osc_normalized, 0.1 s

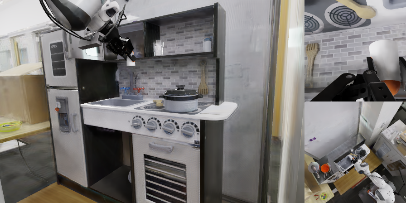R 709 35 199, 73 -13 -68, 19 98 2, 31. Camera 114 -472 145, 81 56 -16, 56 -83 -4

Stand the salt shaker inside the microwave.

[0.017, 0.042, 0.043, -0.001, 0.000, 0.047, 1.00]
